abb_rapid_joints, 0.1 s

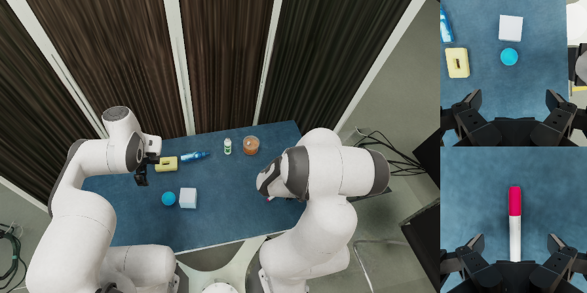R joints 2 6 -9 -165 1 171 5, 341 -302 27, 0 -2 -100, -85 -53 1, 85. L joints 0 -41 0 -155 -1 112 45, 323 246 301, -2 -1 -100, -100 0 2, 85. Camera -140 -4 1143, 56 -3 -83, -6 -100 -1
T_ROB_R: MoveAbsJ [1.6,5.9,-9.0,-165.2,1.2,171.2,4.6], vmax, fine, tool0;
T_ROB_R: g_MoveTo 84.8;
T_ROB_L: MoveAbsJ [-0.1,-41.3,-0.4,-154.6,-1.0,112.4,45.4], vmax, fine, tool0;
T_ROB_L: g_MoveTo 85.0;

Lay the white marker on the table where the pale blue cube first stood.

T_ROB_R: MoveAbsJ [-0.4,6.9,-6.4,-164.8,5.0,171.7,1.3], vmax, fine, tool0;
T_ROB_R: g_MoveTo 85.0;
